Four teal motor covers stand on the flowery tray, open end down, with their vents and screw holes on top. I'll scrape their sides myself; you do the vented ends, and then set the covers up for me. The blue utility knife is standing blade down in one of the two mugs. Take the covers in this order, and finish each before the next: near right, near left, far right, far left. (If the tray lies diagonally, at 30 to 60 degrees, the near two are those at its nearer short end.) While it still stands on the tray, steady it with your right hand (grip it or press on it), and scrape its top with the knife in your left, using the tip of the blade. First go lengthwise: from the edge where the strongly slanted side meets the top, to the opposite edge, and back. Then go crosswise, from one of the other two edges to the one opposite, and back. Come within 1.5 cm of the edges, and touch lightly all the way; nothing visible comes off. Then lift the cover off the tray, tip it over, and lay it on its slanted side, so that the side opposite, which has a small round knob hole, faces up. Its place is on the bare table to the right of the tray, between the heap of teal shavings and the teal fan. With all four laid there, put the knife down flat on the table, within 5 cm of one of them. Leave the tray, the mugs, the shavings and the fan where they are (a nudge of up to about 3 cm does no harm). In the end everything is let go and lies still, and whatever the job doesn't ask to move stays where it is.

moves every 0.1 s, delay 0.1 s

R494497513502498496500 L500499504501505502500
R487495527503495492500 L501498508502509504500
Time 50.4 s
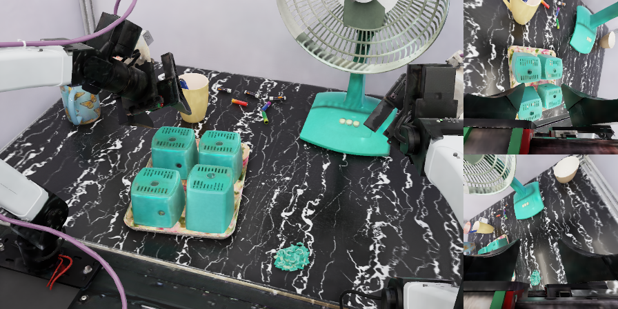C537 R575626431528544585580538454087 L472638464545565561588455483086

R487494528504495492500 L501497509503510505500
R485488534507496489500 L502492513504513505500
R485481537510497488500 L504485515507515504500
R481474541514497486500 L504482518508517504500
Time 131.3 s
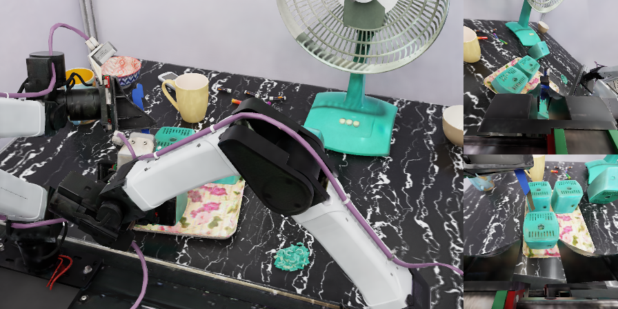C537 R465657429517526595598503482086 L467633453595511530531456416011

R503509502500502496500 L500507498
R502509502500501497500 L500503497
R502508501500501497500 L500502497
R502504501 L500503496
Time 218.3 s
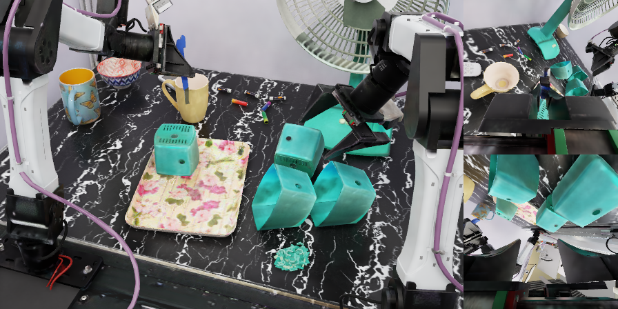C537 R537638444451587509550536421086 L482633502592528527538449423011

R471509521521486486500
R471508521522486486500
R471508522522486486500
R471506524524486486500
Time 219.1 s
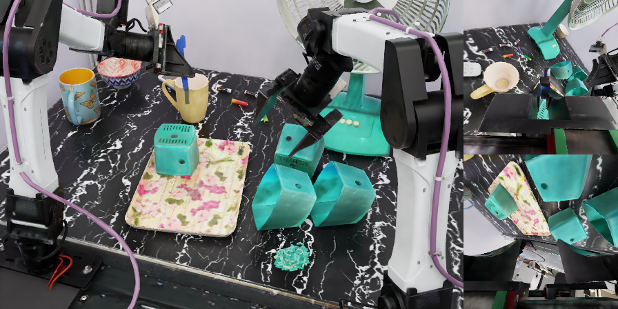C537 R519640449468591527578541454086 L482633502592528527538449423011

R467498532528488487500
R465497532529488487500
R463496532529489488500
R462495534530490488500
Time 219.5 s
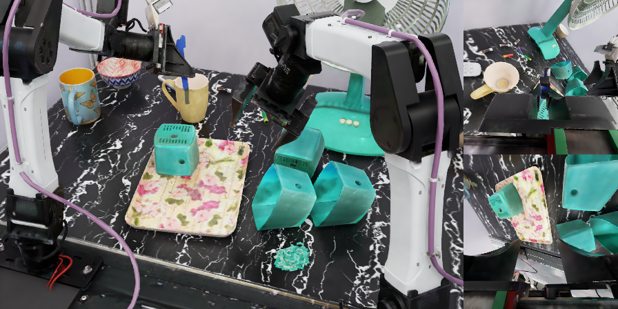C537 R509640452474587541588539474086 L482633502592528527538449423011

R461495534530491488500
R460496534530492488500
R458497533530493488500
R457500532530494488500
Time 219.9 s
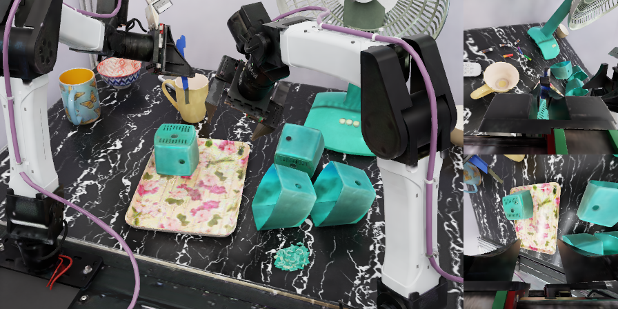C537 R500637456477579556594534491086 L482633502592528527538449423011

R455502531530495487500
R455502529531497488500
R456504527531499488500
R457504525532500489500
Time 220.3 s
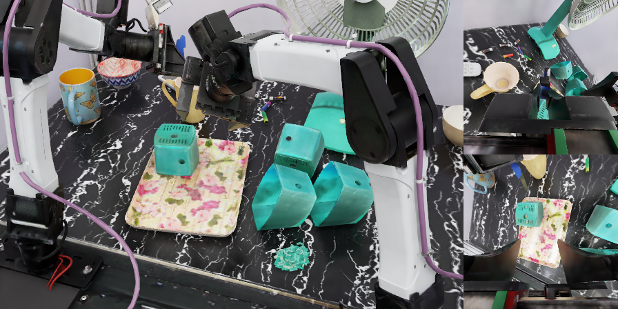C537 R487636459480567572597523506086 L482633502592528527538449423011

R460508522531503489500
R462511519531505489500
R468516516530508490500
R474519514529510492500
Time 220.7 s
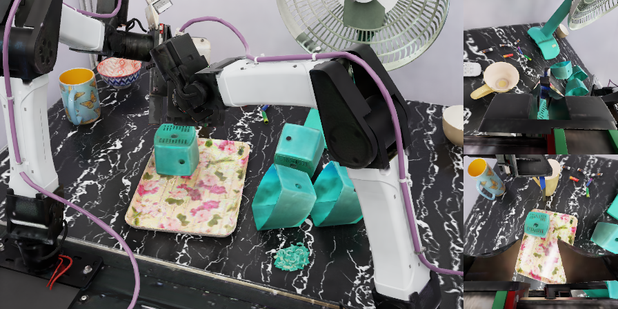C537 R476638462485549586599509512086 L482633502592528527538449423011

R485515512522509495500
R492514513518509498500
R496512512515508500500
R496514510514508501500
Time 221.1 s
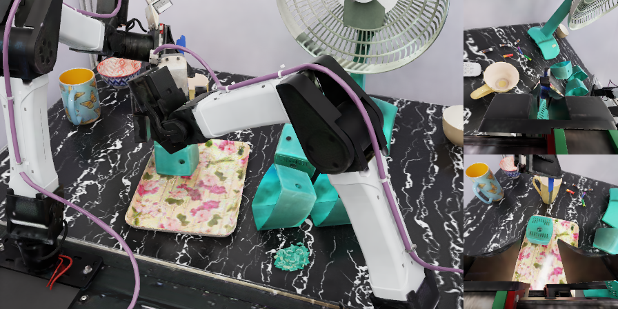C537 R473642464493535594600500507086 L482633502592528527538449423011

R495520506511506500500
R495522503508505500500
R495520503507504501500
R496517503506503502500
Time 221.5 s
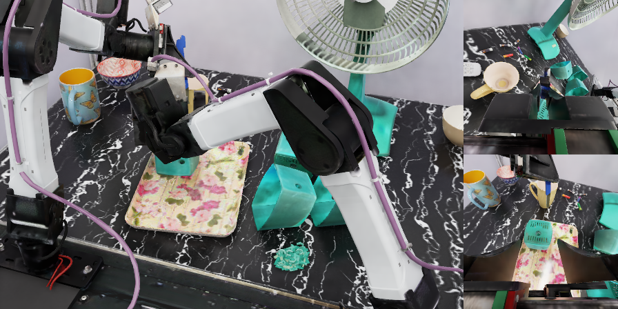C537 R473645466496531595600498504086 L482633502592528527538449423011

R497518503505503502500
R497521502504502502500
R498521502504502501500
R498519501504502501500
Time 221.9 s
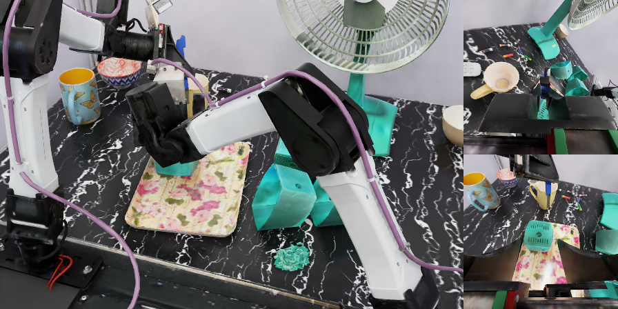C537 R472647467497529596600499504086 L482633502592528527538449423011

R498517501503502501500
R498514500503502502500
R498513500503502502500
R499513500503502502500
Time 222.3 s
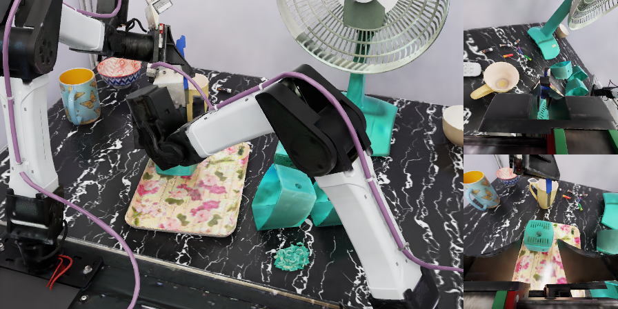C537 R472648467497528596600499504086 L482633502592528527538449423011

R498512500503502502500
R497507500502501502500
R495498500503501503500
R495492500503500503500
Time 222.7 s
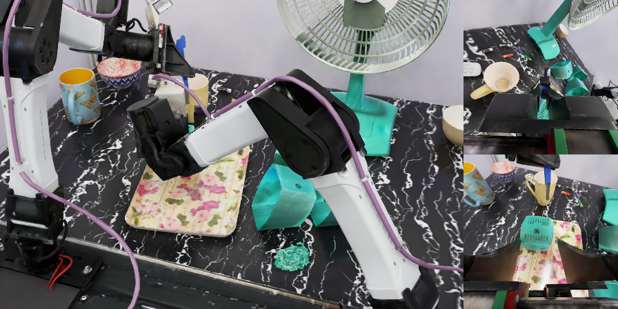C537 R473653467499528596600497502086 L482633502592528527538449423011

R497492501502500503500
R499495501
R500497501
R501498500
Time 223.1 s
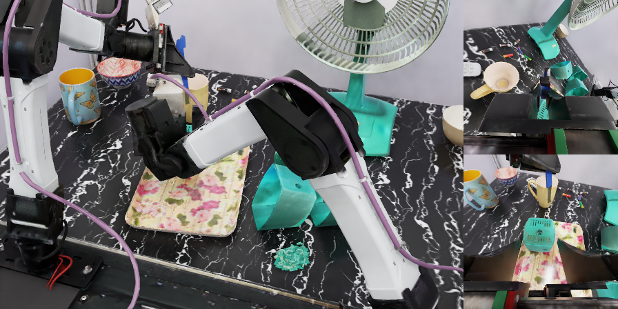C537 R472651467498526597600500502086 L482633502592528527538449423011

R501498500
hold
hold
hold
R500498500
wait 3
R500498501
R500497501
R499497501
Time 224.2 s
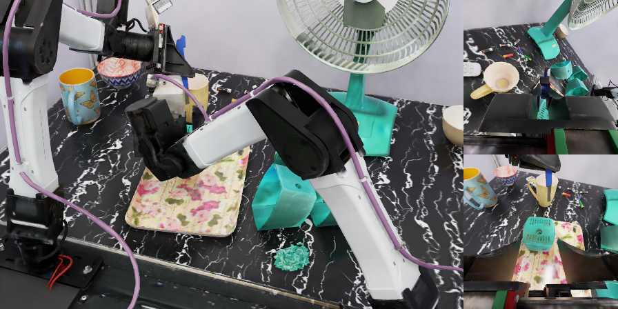C537 R472652466499526596600499502086 L482633502592528527538449423011

R498497500
R496496501501498501500 L490494494499498497490
R495495501501497501500 L481490487499496493490
R497500503501499501500 L473488479499495490490
R498503504501500501500 L470478478502495488490
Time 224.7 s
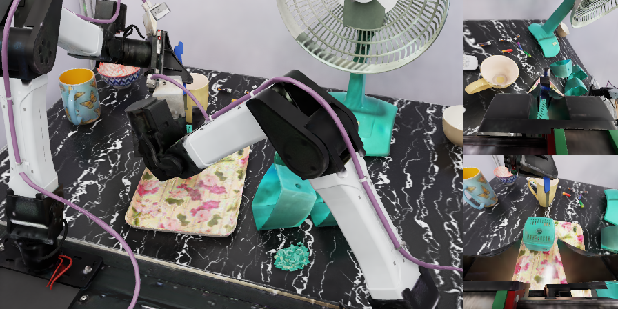C537 R472652466498527596600499502086 L478639498591529529540442429011

R499505504501501501500 L477469482507497488490
R499509505501503501500 L485474487509499490490
R498513506501504501500 L491484490508500492490
R499516507501505501500 L493491492506501493490
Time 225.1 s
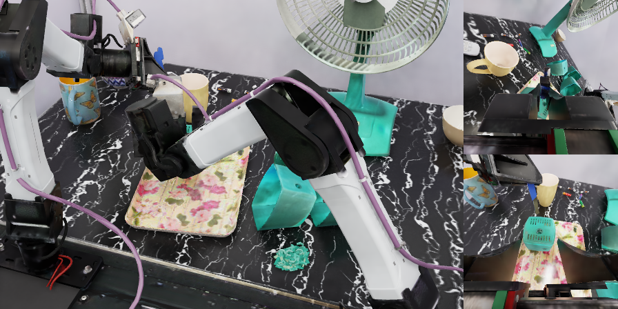C537 R472652466498526596600500502086 L472636493592521534539440431011

R500518507501506500500 L493492494506501494490
R501520506500506499500 L495491498506501496490
R501519506501505499500 L496492501506501497490
R500517507501505499500 L498495503505501498490
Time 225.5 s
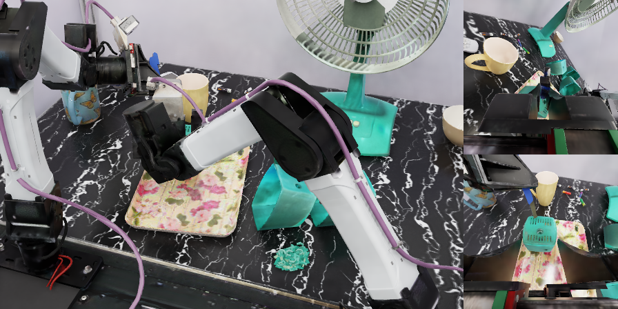C537 R471654468501526596600501499086 L471637492592517535538439430011

R501518506500505498500 L498499504504501498490
R500517506500505499500 L497502503503501498490
R501514505500504499500 L497502502
R502514504500503499500 L497499501
